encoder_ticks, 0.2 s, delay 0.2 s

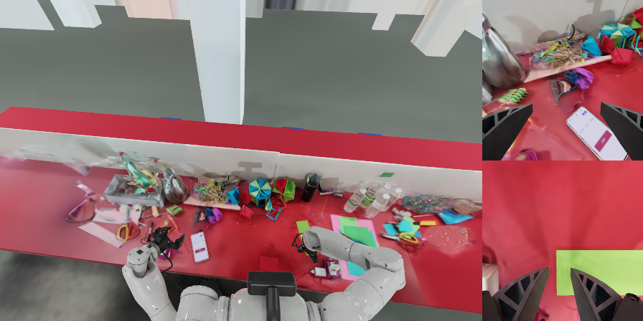R joints -14 -32 -29 -97 2 36 50, 350 -316 25, 3 -18 -98, 99 14 0, 26. L joints 104 -72 -141 -113 15 36 -82, 360 421 225, 76 -29 -58, -38 -92 -3, 90. Camera -61 77 1279, 66 2 -75, 4 -100 1
1894,1678,1714,943,2073,2463,2615,26,3229,1229,440,764,2220,2455,1118,90

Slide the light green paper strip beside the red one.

1882,1669,1716,956,2077,2459,2605,27,3229,1229,440,764,2220,2455,1118,90
